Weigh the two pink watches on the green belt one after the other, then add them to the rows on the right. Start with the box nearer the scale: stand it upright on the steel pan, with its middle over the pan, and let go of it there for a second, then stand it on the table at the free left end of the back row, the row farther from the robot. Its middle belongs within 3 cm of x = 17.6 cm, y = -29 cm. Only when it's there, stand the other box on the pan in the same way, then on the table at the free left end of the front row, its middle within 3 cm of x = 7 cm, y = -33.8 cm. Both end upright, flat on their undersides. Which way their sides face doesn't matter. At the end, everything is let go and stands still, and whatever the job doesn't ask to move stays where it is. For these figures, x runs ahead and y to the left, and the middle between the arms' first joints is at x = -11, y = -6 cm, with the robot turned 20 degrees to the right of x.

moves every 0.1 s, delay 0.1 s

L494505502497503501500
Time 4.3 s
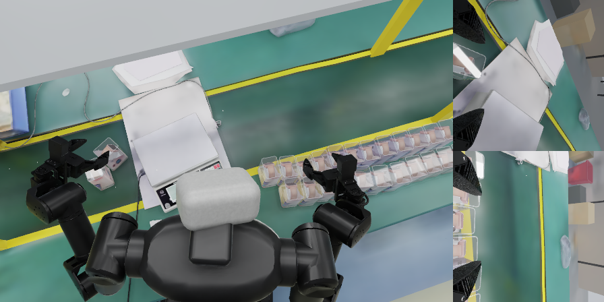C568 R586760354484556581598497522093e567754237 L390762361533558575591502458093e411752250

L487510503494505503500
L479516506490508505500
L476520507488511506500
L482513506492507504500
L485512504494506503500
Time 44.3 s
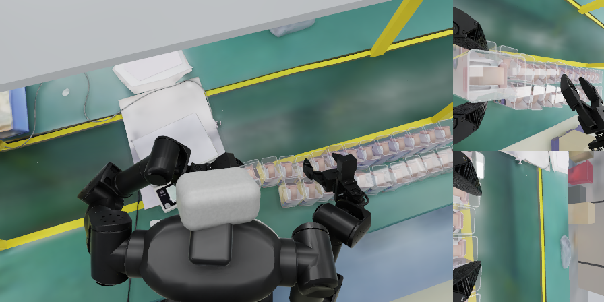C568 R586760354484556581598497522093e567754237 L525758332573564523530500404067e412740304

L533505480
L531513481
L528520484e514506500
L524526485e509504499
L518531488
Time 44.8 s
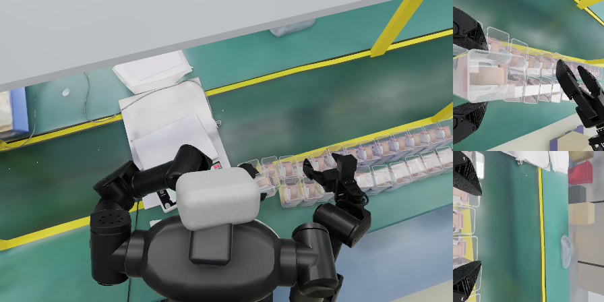C568 R586760354484556581598497522093e567754237 L539764326573564523530501405067e419742307

L514534492
L510537492
L508538493
L507537494
L505533495
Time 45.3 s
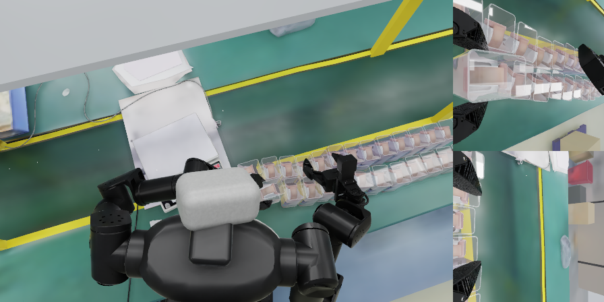C568 R586760354484556581598497522093e567754237 L546782324573564523529501404067e420744303

L504524496e501506491
L503519497e501506491
L504515497
L503512498
L502510498
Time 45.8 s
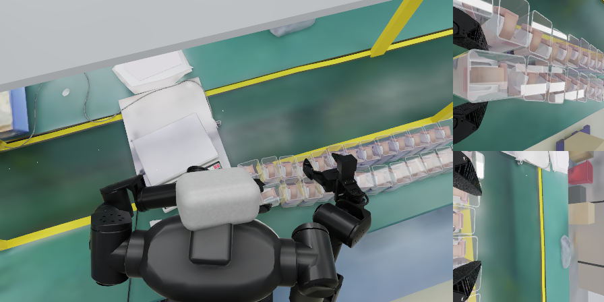C568 R586760354484556581598497522093e567754237 L547792323573565523529500404067e420746300

L502508499
L501507499
L501505498
L501505498
L502505499
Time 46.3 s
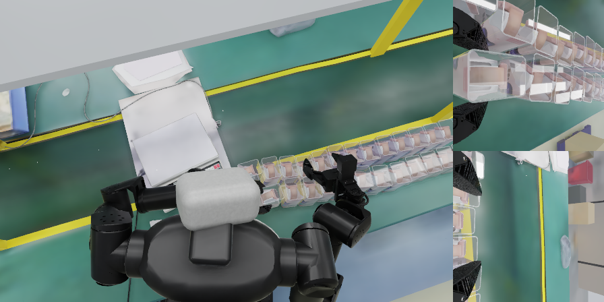C568 R586760354484556581598497522093e567754237 L547796323573565523529500404067e420746300

L502505499
L502503499
L501501498
L501501498
L501501498
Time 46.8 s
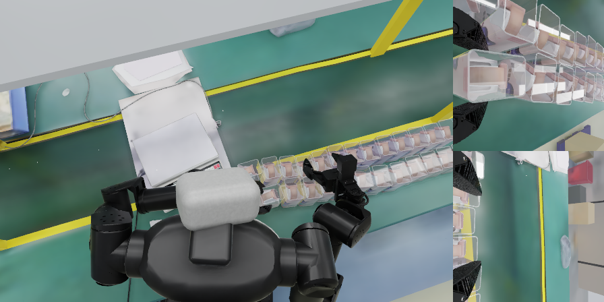C568 R586760354484556581598497522093e567754237 L548797323573564523529500404067e420747299

L500501498
L500501498
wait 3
L500501499500500500514
L500501499499500500514
L500501499499500500512
L500499501500500500505
L500499502
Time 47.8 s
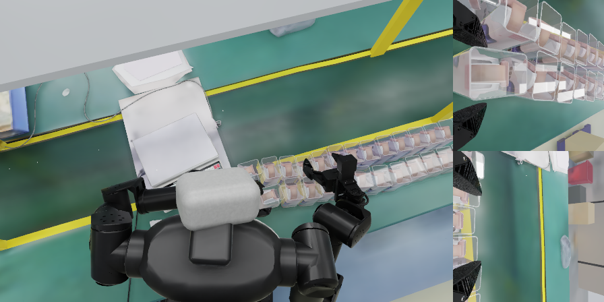C568 R586760354484556581598497522093e567754237 L548797322573565522529500404079e420747299

L500499502
L501499502
L500499502
L498490500
L495480499
L490466498
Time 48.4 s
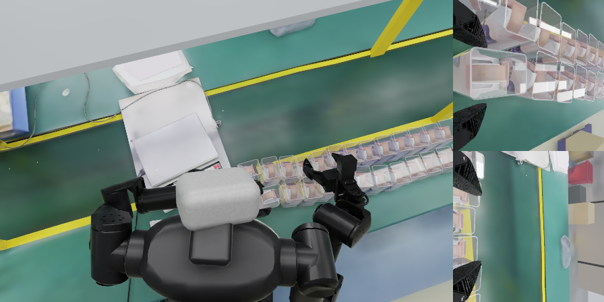C568 R586760354484556581598497522093e567754237 L547795322573565522529499404080e419746299

L485458498
L480455497
L477456497e489500492
L476462496e490501491
L479465495
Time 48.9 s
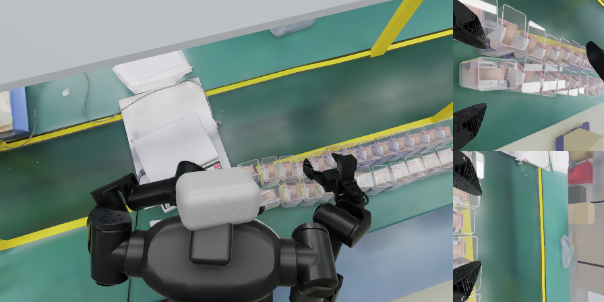C568 R586760354484556581598497522093e567754237 L538776319573565521528500404080e415745299

L487480499
L496493502
hold
hold
hold
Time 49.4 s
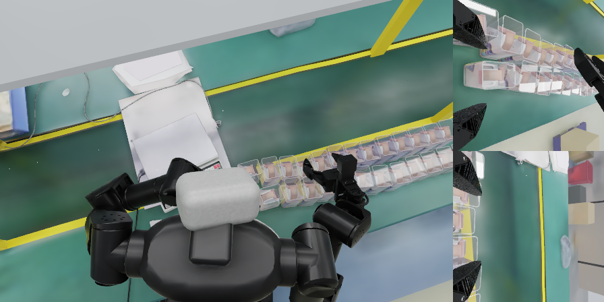C568 R586760354484556581598497522093e567754237 L534770318573564522529500404080e413745298

hold
hold
hold
hold
hold
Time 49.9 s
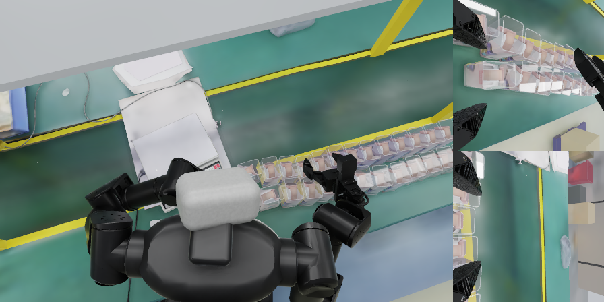C568 R586760354484556581598497522093e567754237 L534770318573565522529500404080e413745298

hold
hold
hold
hold
hold
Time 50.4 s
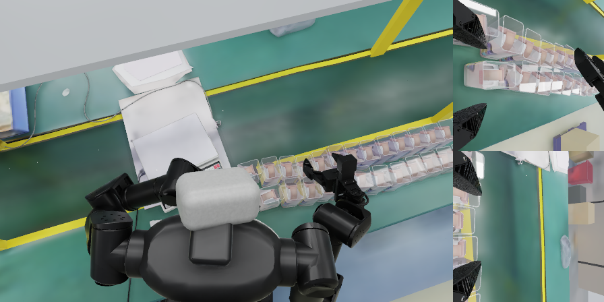C568 R586760354484556581598497522093e567754237 L534770318573565522529500404080e413745298

done
